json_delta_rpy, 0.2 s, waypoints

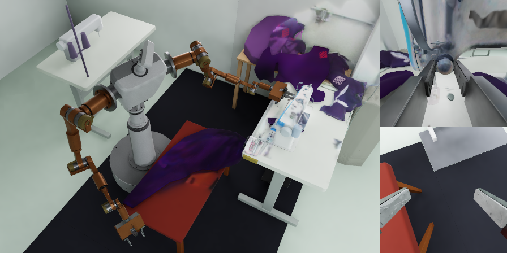R 630 -443 -186, 53 -2 -85, -2 -100 1, 84. L 585 944 123, 93 36 0, 36 -93 -3, 22. Base. Head 50 49. Camera 1435 -684 1763, -51 41 -76, 63 78 0

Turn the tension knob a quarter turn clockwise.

{"right": {"position": {"x": 0.0, "y": -0.1, "z": 0.1}}, "left": {"position": {"x": 1.0, "y": -0.4, "z": 0.1}, "rotation": {"roll": 7.3, "pitch": 3.1, "yaw": 0.0}, "grip": 0.19}, "base": {"forward": 0.0, "left": 0.0, "turn_left": 0.1}, "head": {"pan": -0.2, "tilt": 0.1}}
